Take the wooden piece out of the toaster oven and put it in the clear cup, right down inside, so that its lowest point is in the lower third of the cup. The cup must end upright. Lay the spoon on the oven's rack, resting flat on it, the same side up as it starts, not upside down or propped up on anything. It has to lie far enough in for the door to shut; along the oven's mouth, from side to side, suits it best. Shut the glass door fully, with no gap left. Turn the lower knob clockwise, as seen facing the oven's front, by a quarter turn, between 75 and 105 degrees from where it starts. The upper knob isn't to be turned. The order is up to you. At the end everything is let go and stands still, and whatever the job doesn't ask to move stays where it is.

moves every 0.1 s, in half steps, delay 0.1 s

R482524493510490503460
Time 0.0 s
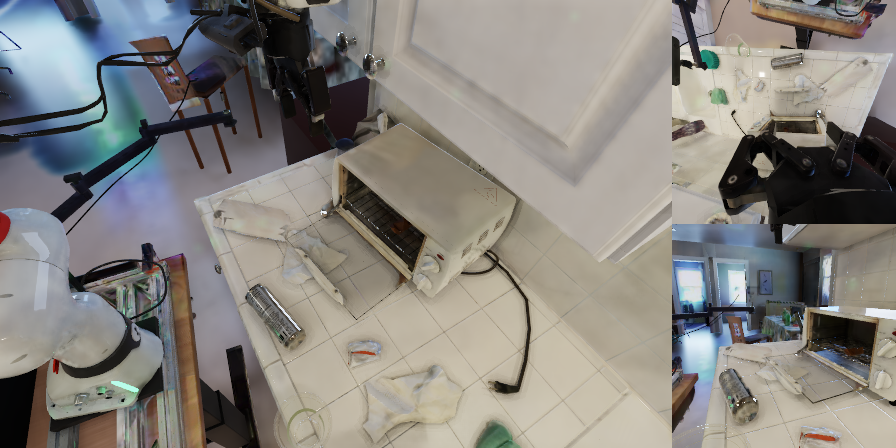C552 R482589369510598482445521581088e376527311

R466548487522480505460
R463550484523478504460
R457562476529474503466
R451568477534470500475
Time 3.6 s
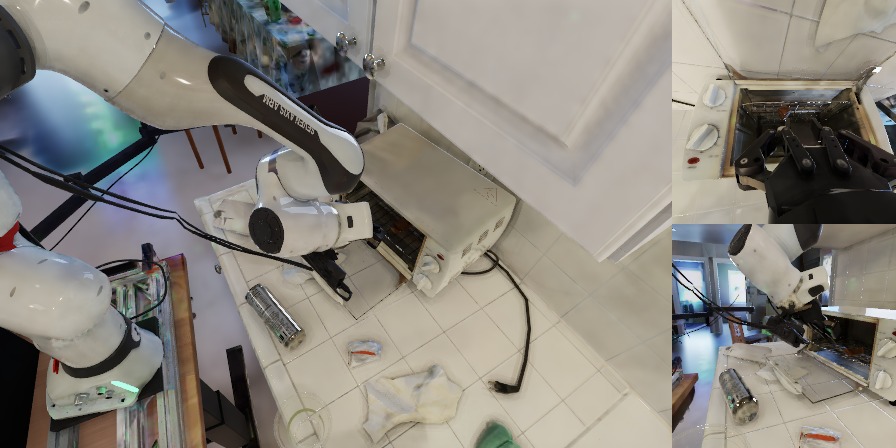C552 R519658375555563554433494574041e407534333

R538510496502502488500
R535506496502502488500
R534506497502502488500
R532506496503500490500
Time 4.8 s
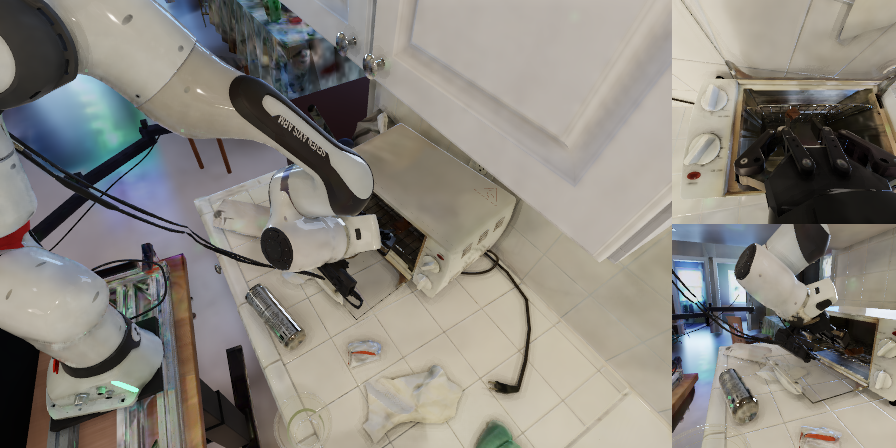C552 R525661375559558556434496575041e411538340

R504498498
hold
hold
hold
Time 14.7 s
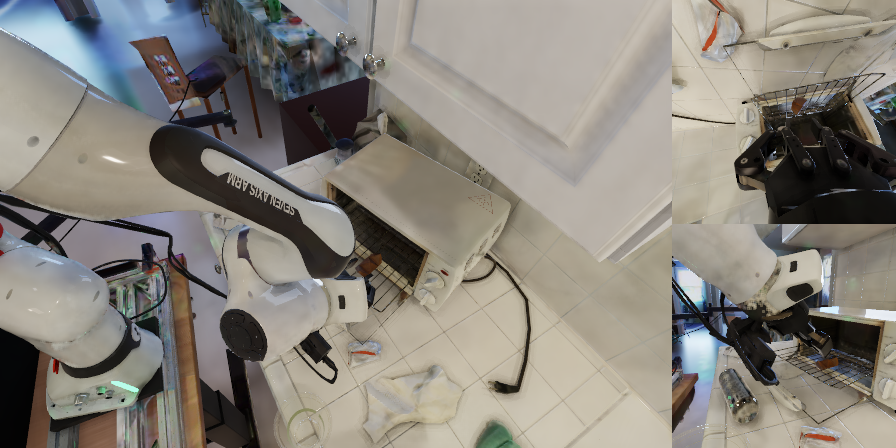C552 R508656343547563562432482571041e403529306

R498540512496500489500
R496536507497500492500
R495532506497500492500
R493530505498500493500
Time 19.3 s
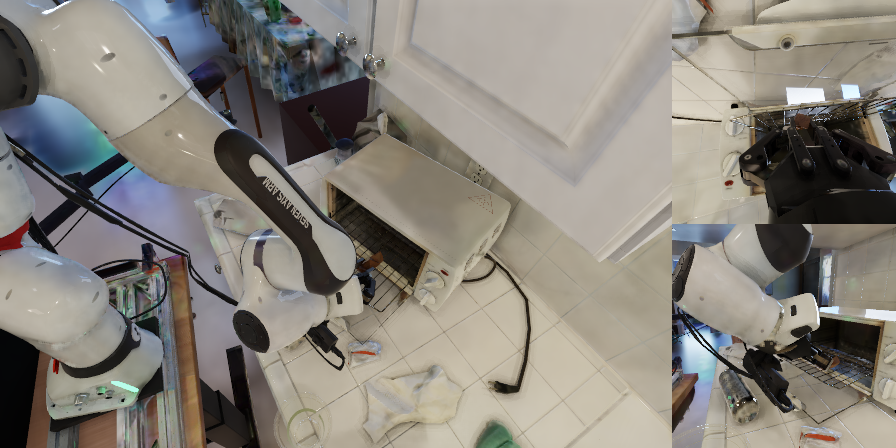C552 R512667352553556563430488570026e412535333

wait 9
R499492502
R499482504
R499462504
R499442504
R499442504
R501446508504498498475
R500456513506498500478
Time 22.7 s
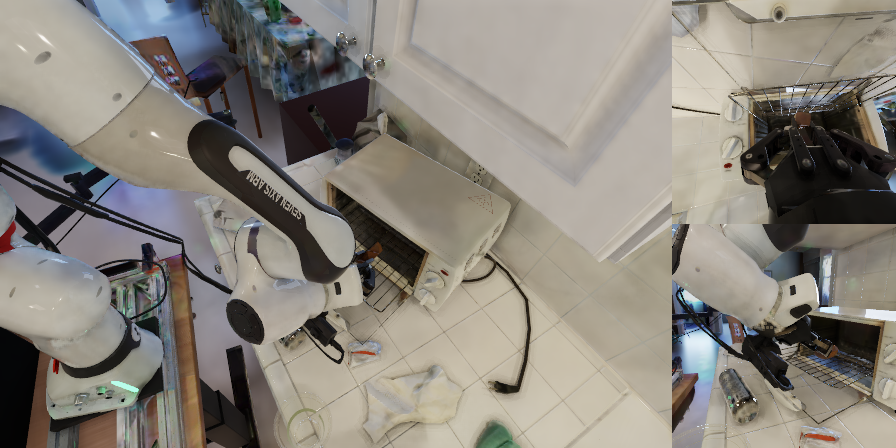C552 R512660352553556563430488570022e407531322

hold
hold
hold
hold
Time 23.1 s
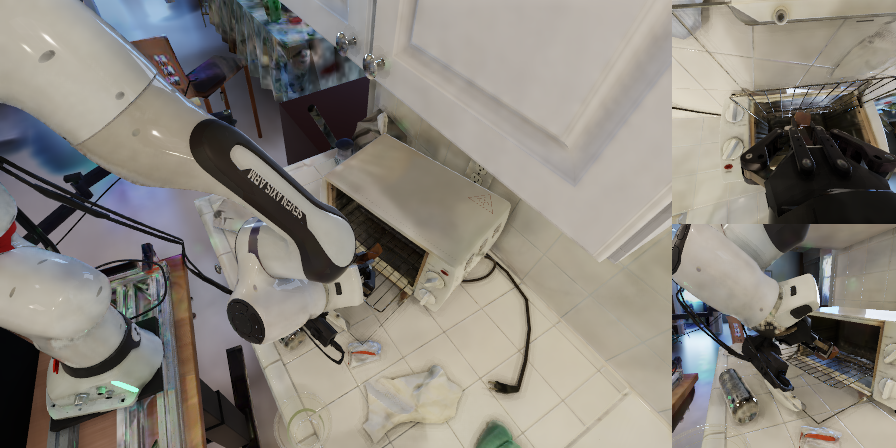C552 R512660352553557563430488570022e407531322

hold
R509472471512504510490
R515446442524508521490
R520422409529512527490
R518402389532516527490
R503404392526514525490
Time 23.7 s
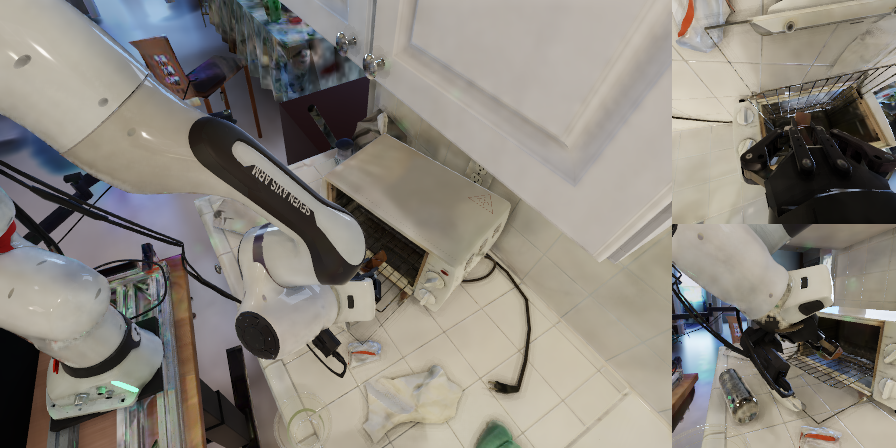C552 R515655341547560564435474572022e406530315

R491414403519512524490
R481422418513508522490
R474432425506506521490
R467440427497504521490
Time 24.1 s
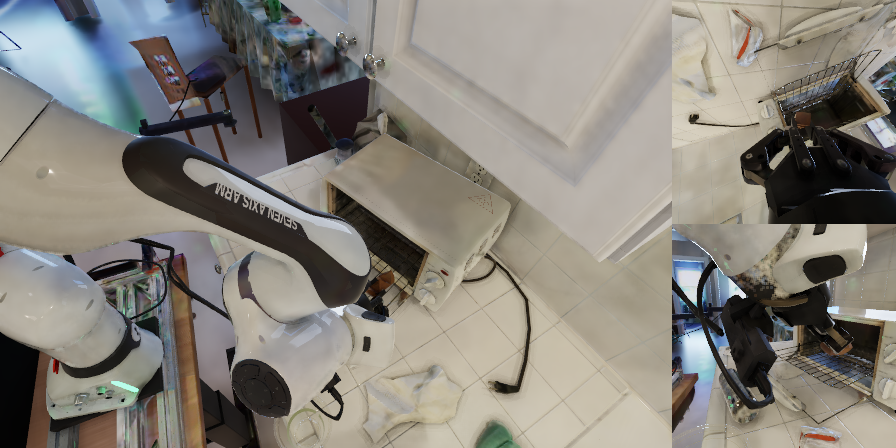C552 R514646325541565564444463574022e398529297

R465450430492502522490
R458460430485500521490
R452468427481500523490
R453476441482498521490
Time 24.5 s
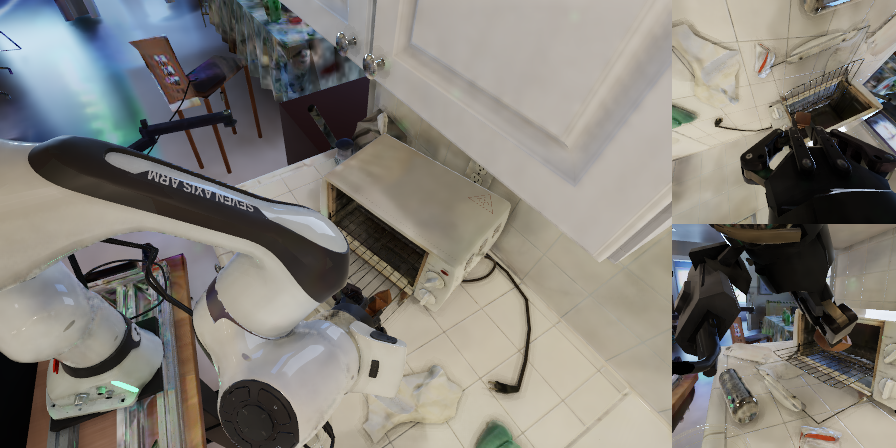C552 R510640312534575557449464578022e389529290

R448482440478498523490
R443486438474496525490
R449490452479496522490
R446492449476496522490
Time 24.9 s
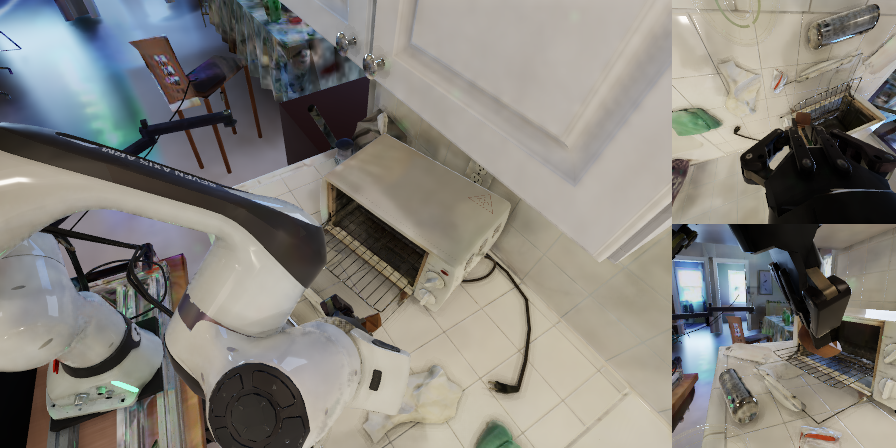C552 R505638302525586545452470583022e384528291

R440496441472494526490
R431500433465494528490
R429500429461494530490
R428504431461492530490
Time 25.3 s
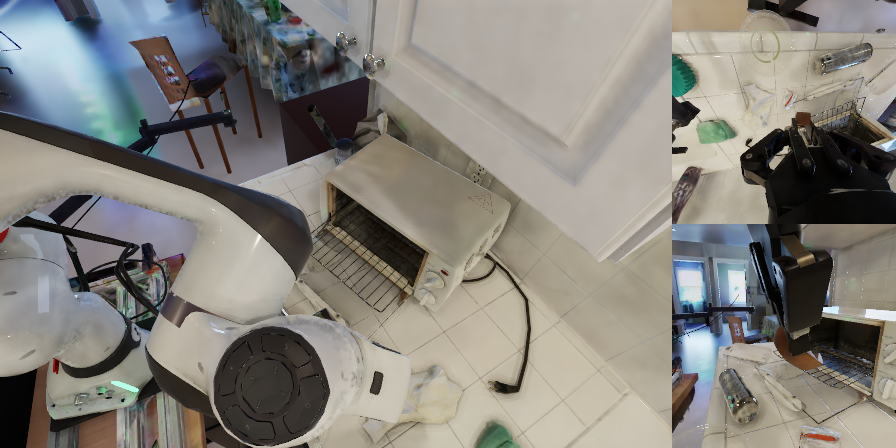C552 R498638291514595529453481586022e382528293

R428508433461492530490
R444506455473494522490
R447510460476494522490
R449512461476492522490
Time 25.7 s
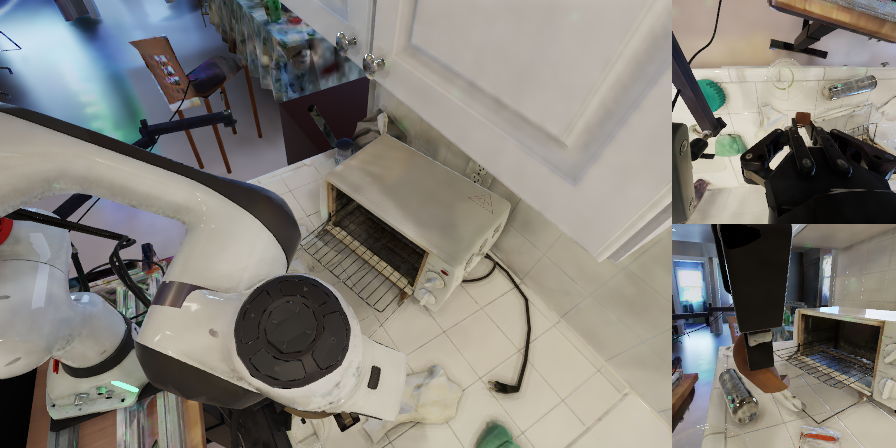C552 R491639283503599512452491587022e380528295

R449514461476492522490
R459512471482494518490
R464514474484494518490
R465516476486494517490
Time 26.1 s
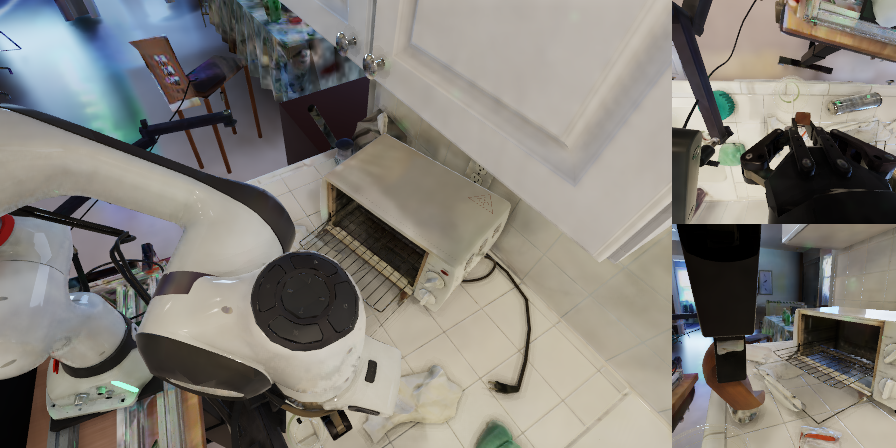C552 R487640279496600502449497586022e381527296

R467516477487494518490
R469516478489494517490
R469514478490494515490
R469514478490496515490
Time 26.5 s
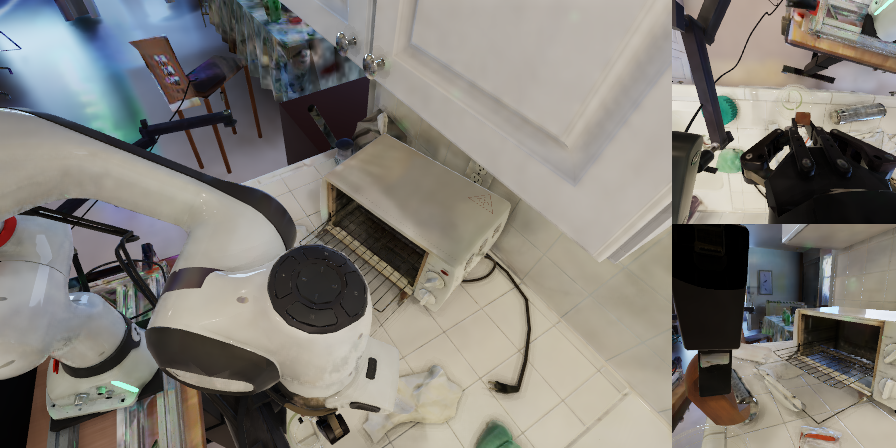C552 R485642276492600496446499584022e382527297

R467512480490496515490
R472510484491496513490
R475506489494498510490
R478504492497500510490
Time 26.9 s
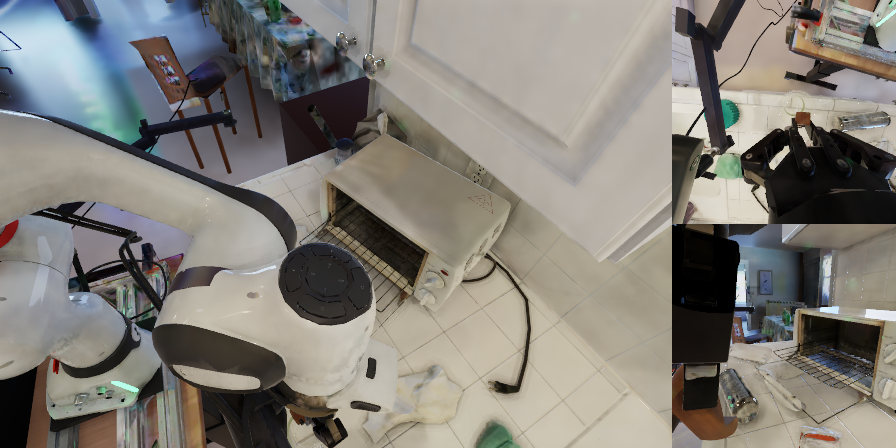C552 R484643274489599491444501583022e383527298

R478504495498500509490
R478504495498500509490
R480502493499500507490
R484502494499500507490
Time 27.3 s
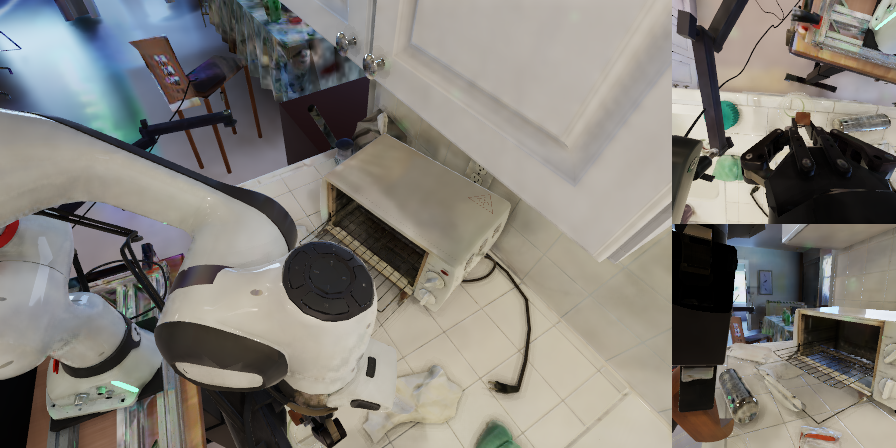C552 R483644274487599491444501583022e384527298

R490502497
R494502498
hold
hold
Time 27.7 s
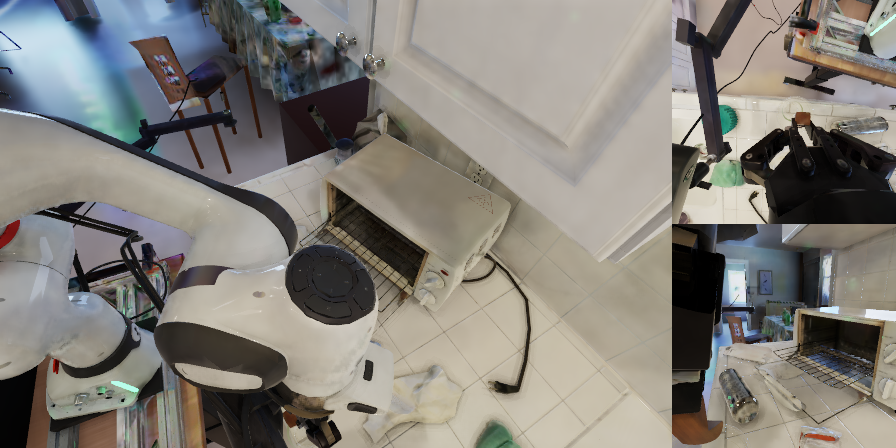C552 R481644274485598490444500583022e384527298

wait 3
R496524499
R490550497
R487574497
R487592497
R488596498
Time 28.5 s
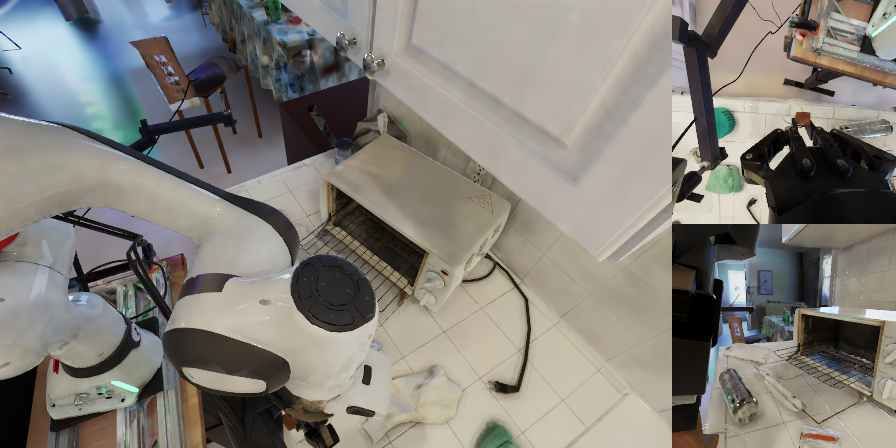C552 R480651273484598490444500583022e388527299

R493594499
R502580501502500494490
R507566504505500494490
R512554508505502494490
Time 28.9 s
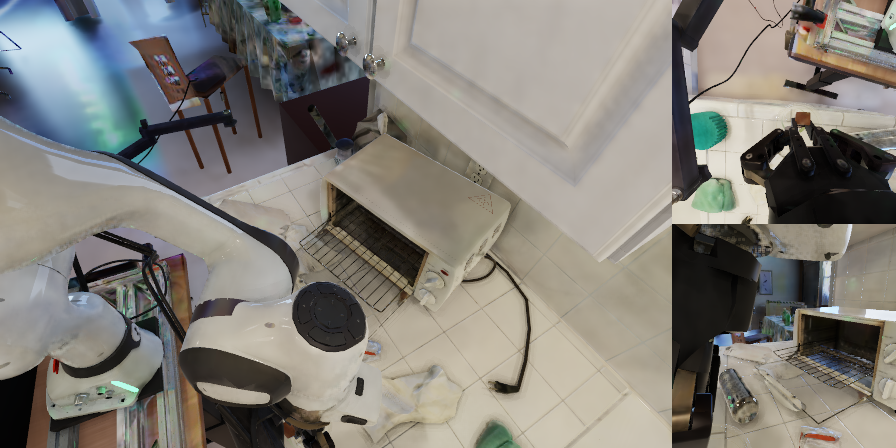C552 R479662272483598488443501582022e395528301

R516548509505502494490
R513534509505502494490
R511524509505502494490
R509514511507502495490
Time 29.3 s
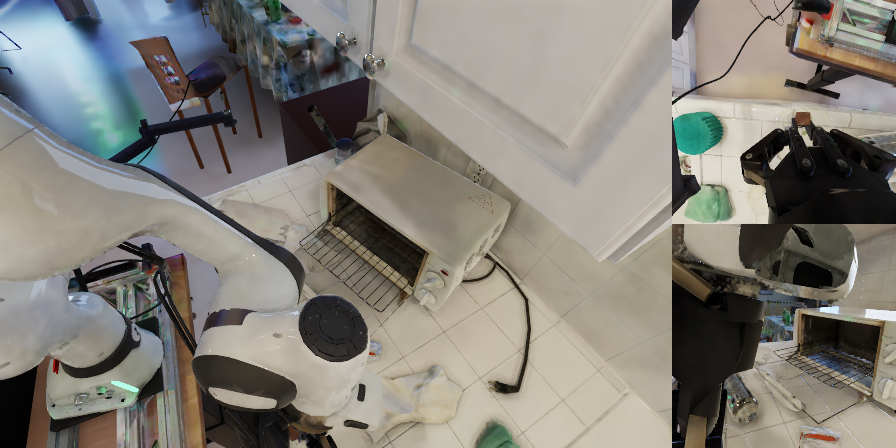C552 R480667272483598488444501583021e400528303

R509508511506502492490
R509504511506500492514
R511504509505500494510
R505504510504500495510
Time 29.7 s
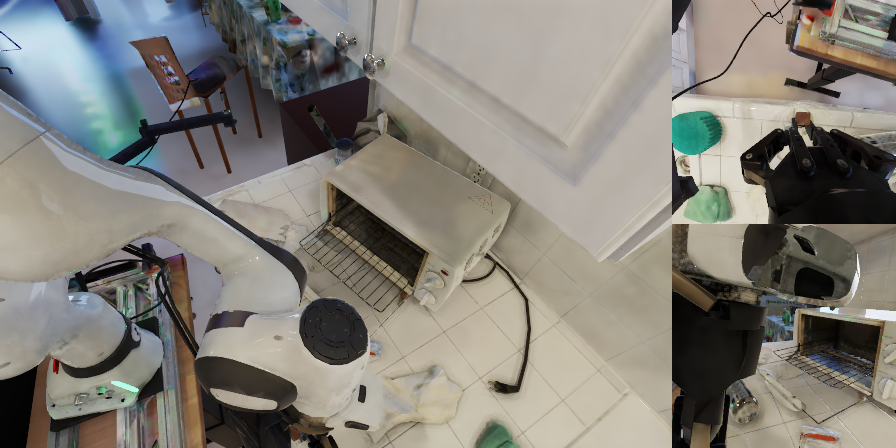C552 R481668272484598489444500583028e401528303

R502502507
R500488506
R500472503
R502448504
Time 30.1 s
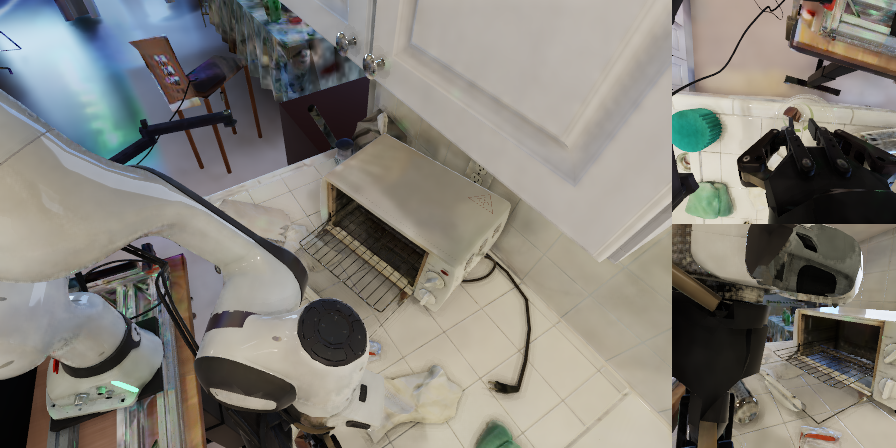C552 R481668273486598490444500583032e400528303

R502426504
R499404504
R494390500
R491412498
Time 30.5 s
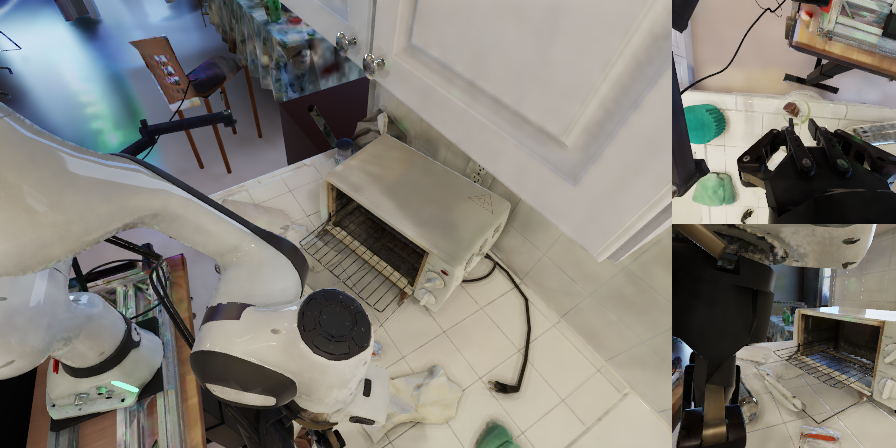C552 R483659274487599492443499582032e395528301

R490438497
R488466495495502503500
R487480494493502505500
R488486492493502505500
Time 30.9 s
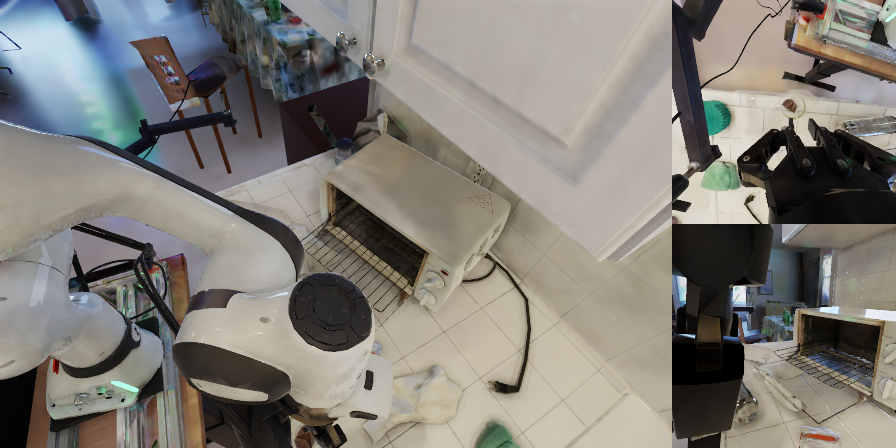C552 R483653275488599494443498582032e390527299

R488486492493502505500
R492486494495504503500
R495486496
R498490496
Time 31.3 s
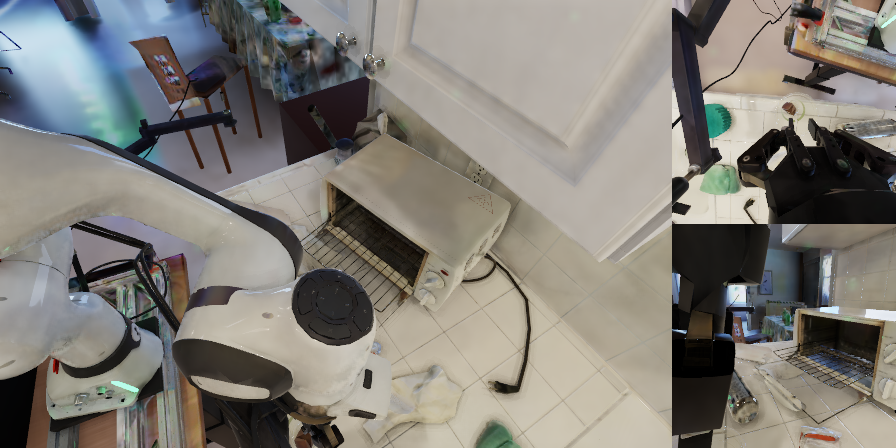C552 R482652274485599491444499583032e389527299

R500494497
hold
hold
hold
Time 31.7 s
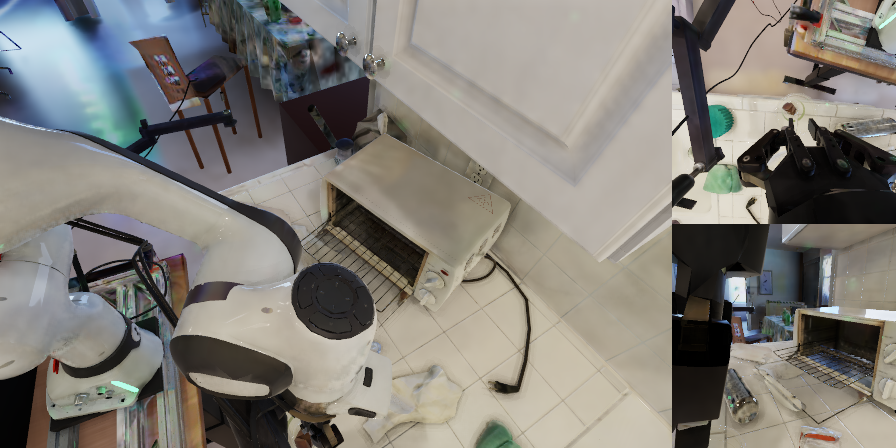C552 R482651274486599491444500583032e388527299

hold
hold
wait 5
R494502529500510500500
R486502559500520500500
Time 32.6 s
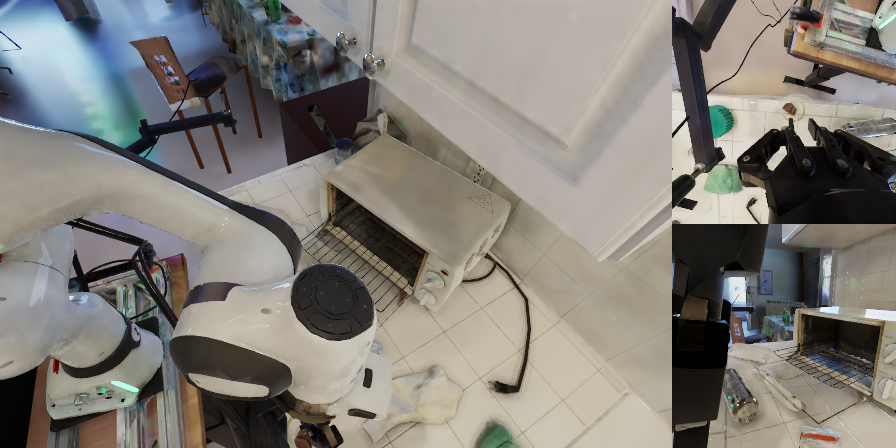C552 R482651274485599491445500584032e388527299

R480500585503530500500
R474500601504534498500
R470498609507536498500
R469496613508538497500
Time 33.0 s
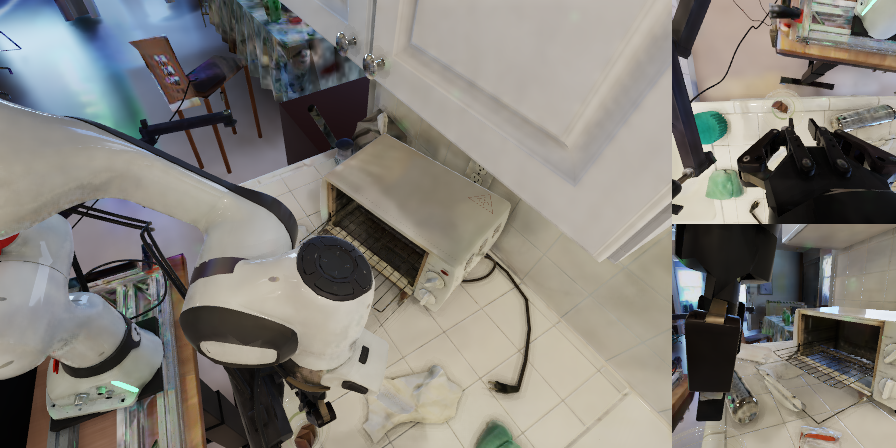C552 R480652285483598491458501591032e387527300

R474496586508528497500
R473496587508528497500
R470498590508530499500
R467500603508534499500
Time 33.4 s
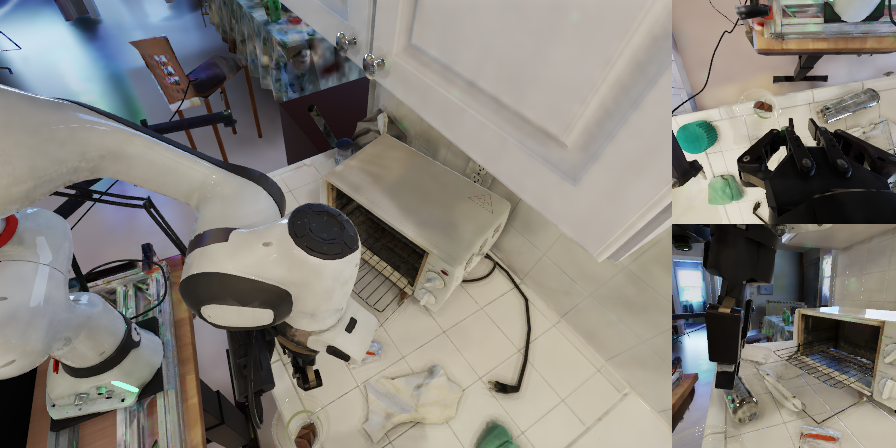C552 R477651296483598494471501596032e383527301

R473500584508526499500
R471500586506526500500
R470502590507530501500
R467502603507534501500
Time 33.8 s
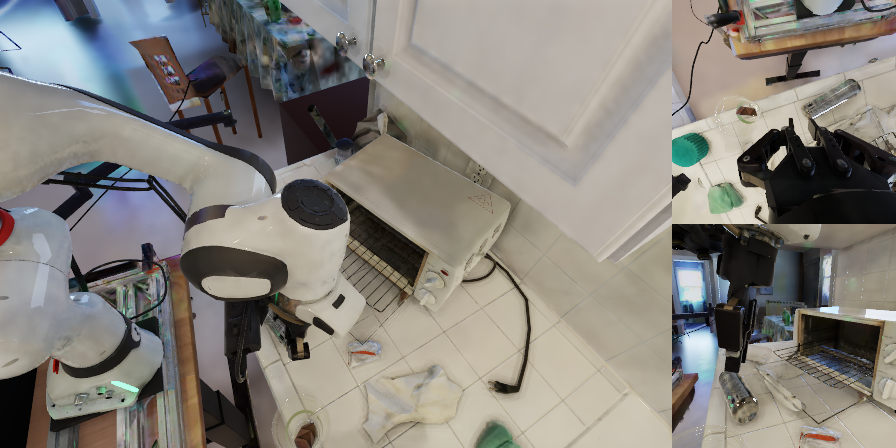C552 R474652307483598497484500599032e381527301

R471502583507526501500
R470504585506526500500
R470504587507530501500
R467506601507534501500
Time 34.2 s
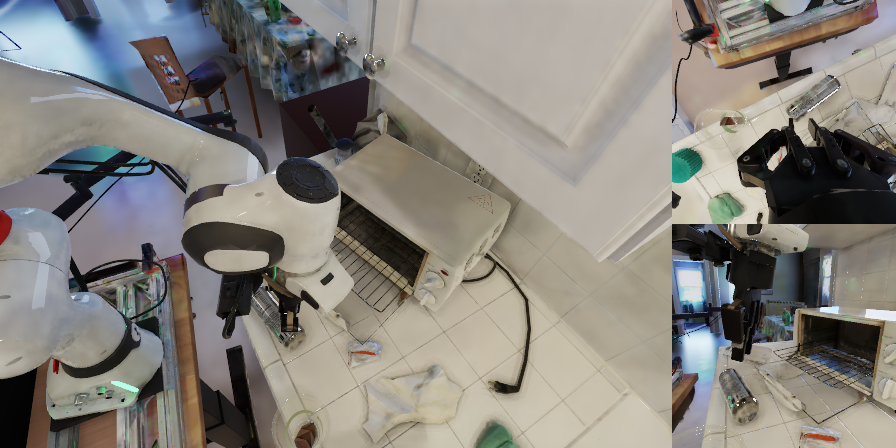C552 R471653319482598499498500600032e380527302

R474506580506526500500
R474508583506526500500
R474510586506530500500
R472512600507534498500
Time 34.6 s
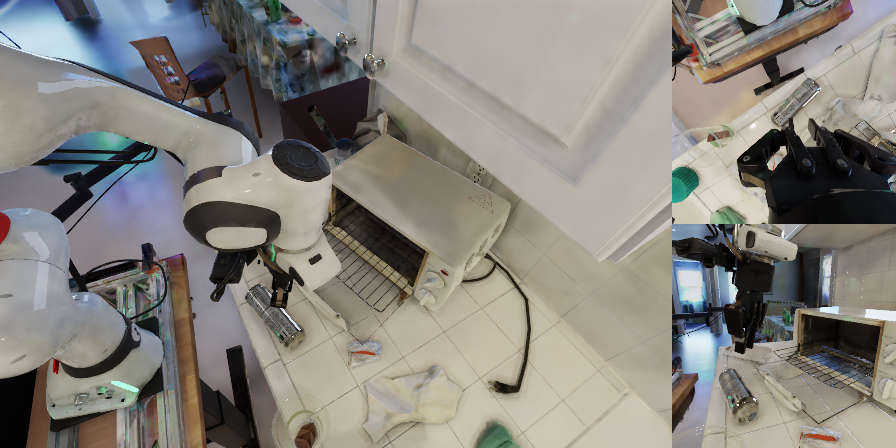C552 R467654330480598502511500599032e380527303

R479510580505526497500
R478514581504526498500
R477516586504530498500
R477520598503534500500
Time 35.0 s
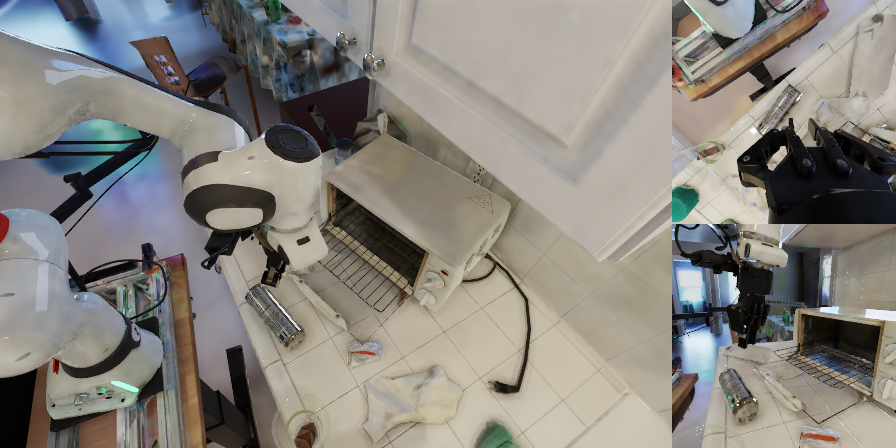C552 R464655341481598504523501597032e380527304

R481518578503526500500
R482522579503528500500
R484526584504532501500
R482528595503536503500
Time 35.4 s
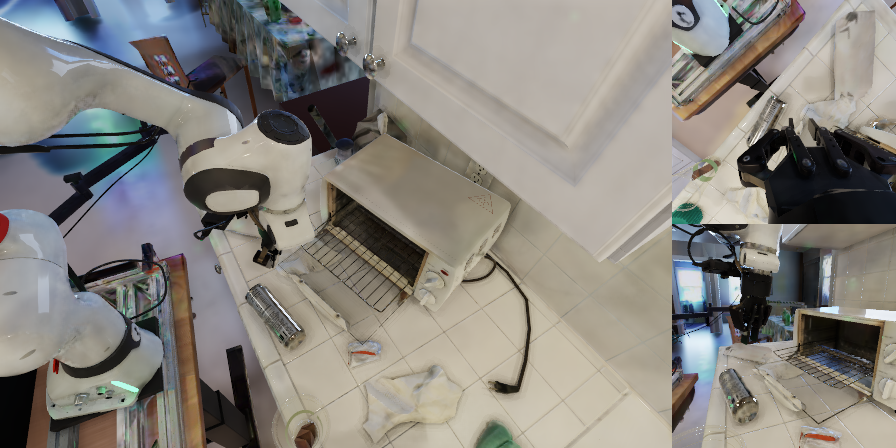C552 R461656352481598506536501593032e381526306

R485524576502526501500
R486526581500528503500
R491526587500532503500
R491526600500536503500
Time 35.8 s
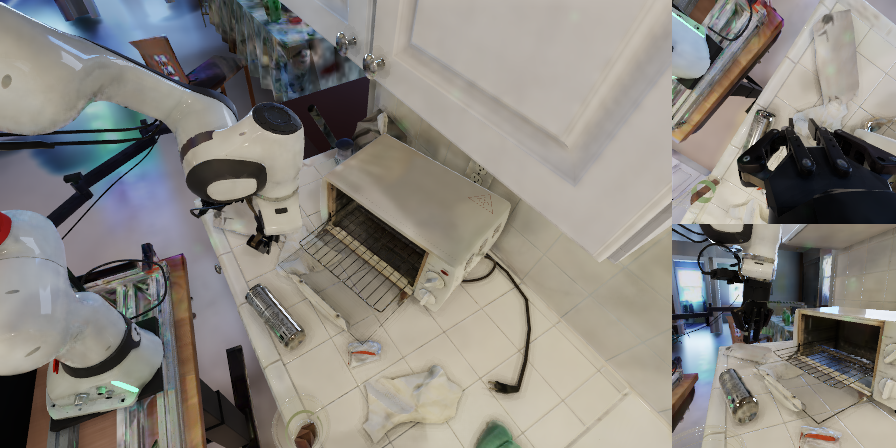C552 R458659362481598507548503587032e384526310

R493530610499538502500
R493534613497540503500
R496534607497540503500
R500536608496540505500
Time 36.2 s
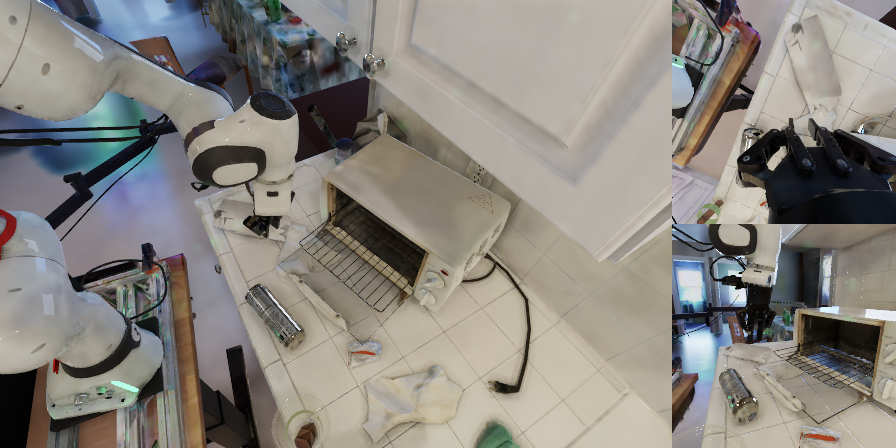C552 R456663376483598507563505578032e389527315

R506538607495542503500
R508536599496540502500
R512538600494542500500
R516540601492544501500
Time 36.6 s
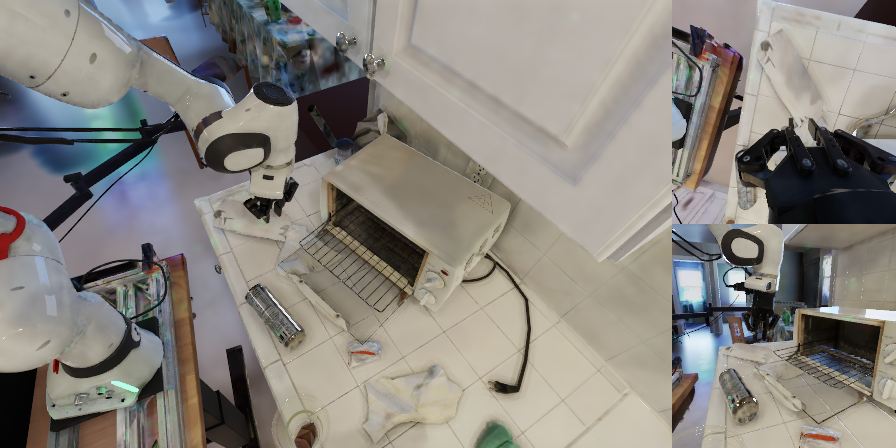C552 R455666389483598507577508564032e396528322

R517534585493536499500
R527538586490538497500
R534540587488542495500
R531534568490534497500
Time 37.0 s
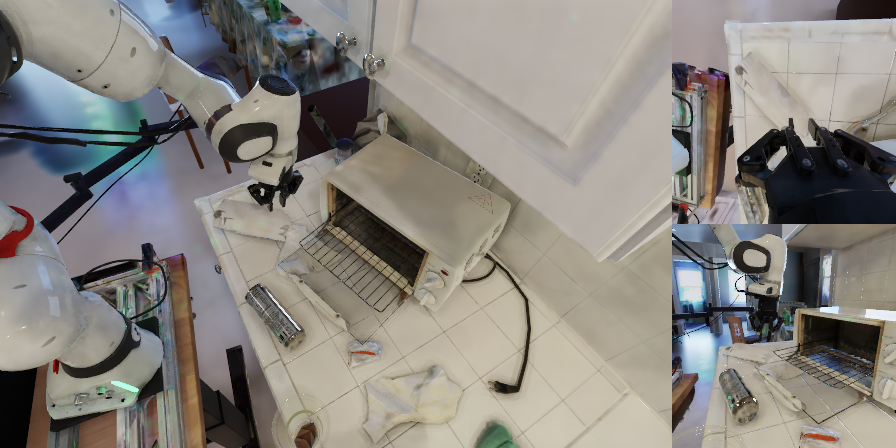C552 R457670400485599505588511547032e402531329

R538536572488536495500
R548538573485540493500
R564538573482546490500
R571540574481548489500
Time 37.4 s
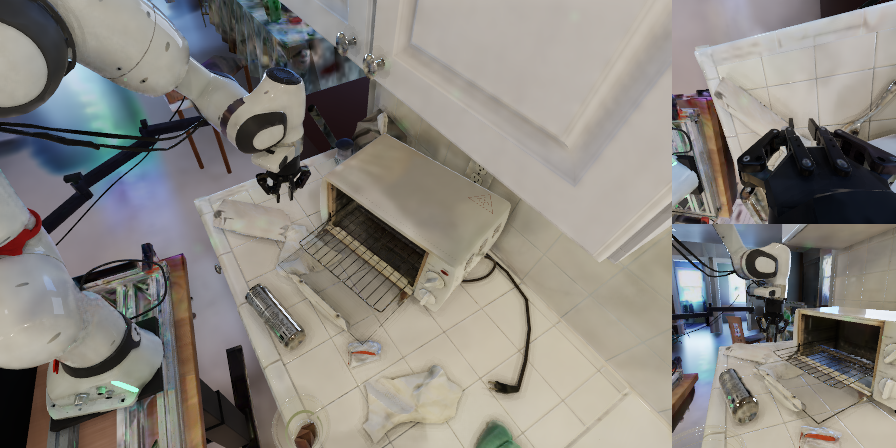C552 R462673410490599502595510529032e409536336

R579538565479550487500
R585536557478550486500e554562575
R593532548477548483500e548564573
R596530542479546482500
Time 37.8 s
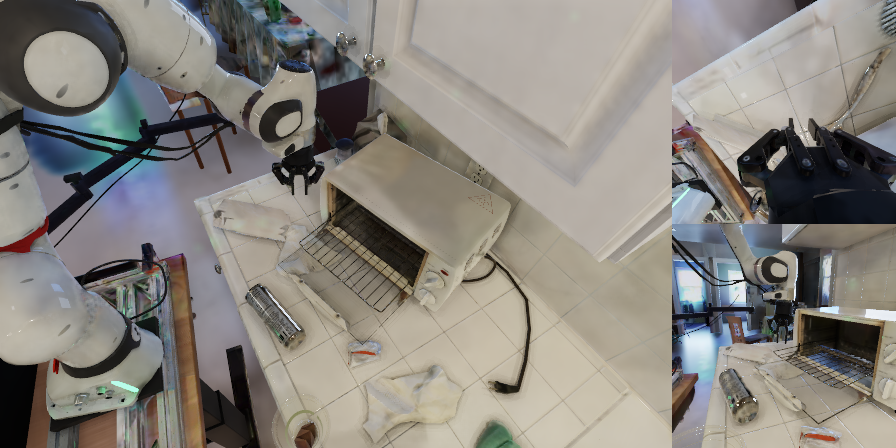C552 R473677418496600494600504504032e415542345

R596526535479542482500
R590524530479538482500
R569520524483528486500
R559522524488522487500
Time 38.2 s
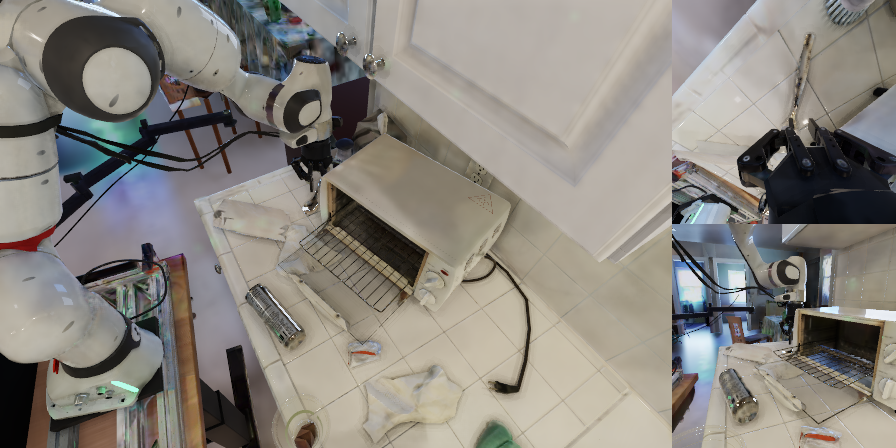C552 R485679421502599486599496484032e419549352

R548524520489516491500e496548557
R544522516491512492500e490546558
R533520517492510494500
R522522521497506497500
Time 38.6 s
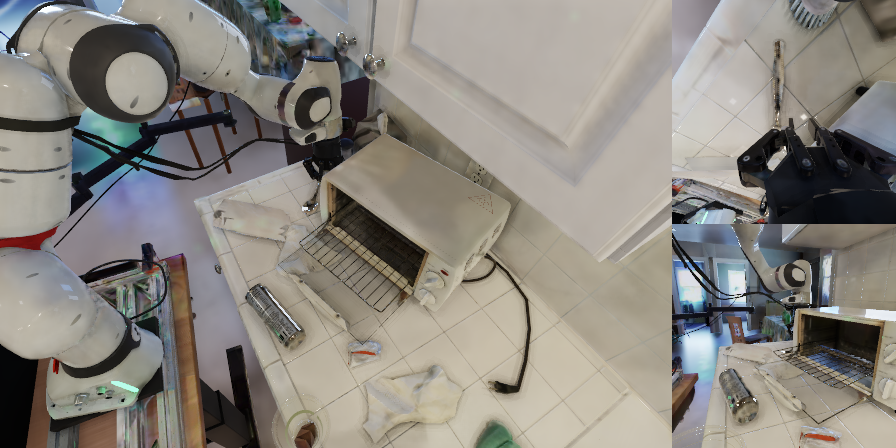C552 R492681422506598481597490478032e420554358

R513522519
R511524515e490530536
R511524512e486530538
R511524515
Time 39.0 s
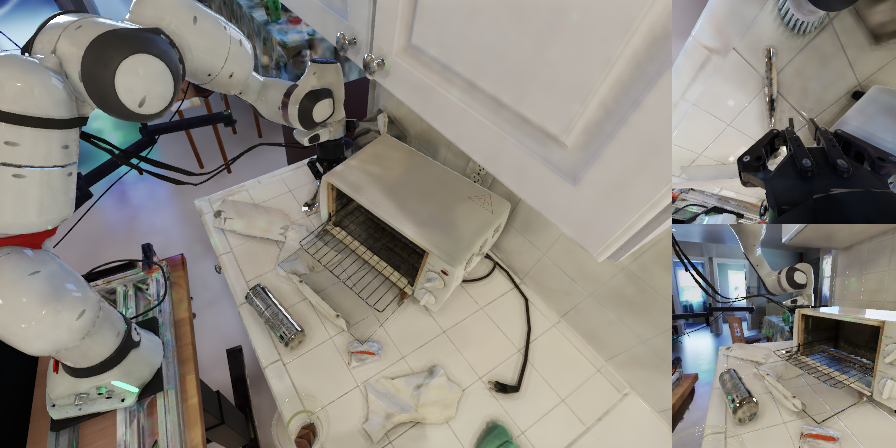C552 R494683423506598481596489476032e420557361

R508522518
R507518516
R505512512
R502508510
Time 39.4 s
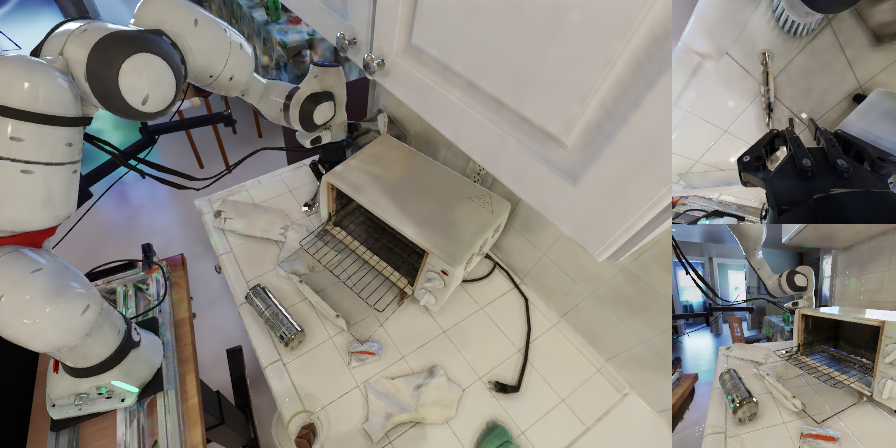C552 R495685424506598480596489475032e419559363

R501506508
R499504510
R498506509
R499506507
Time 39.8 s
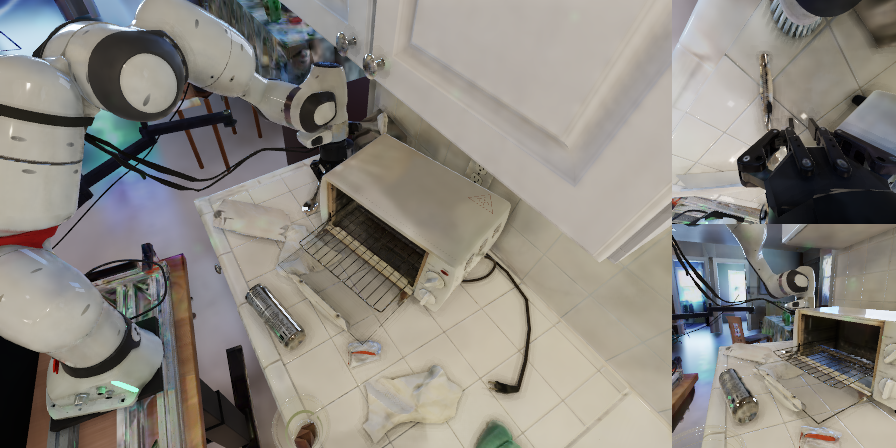C552 R496685425506598481596489476032e419560364

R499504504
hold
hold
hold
